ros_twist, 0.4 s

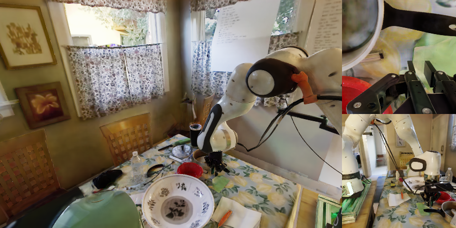R 522 -174 43, 0 0 -100, -99 11 0, 21. Camera 173 555 721, 62 -69 -36, -76 -65 -6

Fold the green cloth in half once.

twist: {linear: {x: -0.023, y: 0.023, z: 0.117}, angular: {x: 0.00, y: 0.00, z: 0.00}}
gripper: {position: 0.038}
